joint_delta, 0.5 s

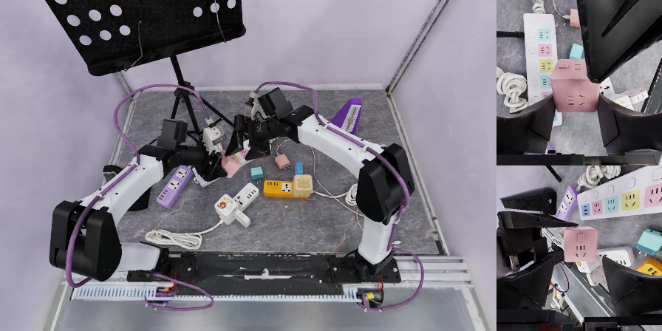R joints 37 110 93 -33 -32 38, 313 68 180, 11 75 -65, 23 -66 -72, 81. L joints -15 80 52 -24 41 29, 292 125 140, 29 -76 -58, -88 -46 15, 60. Camera -108 15 850, 49 3 -87, 1 -100 -3

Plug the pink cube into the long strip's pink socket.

R501501502525488503501 L510479501530496496486
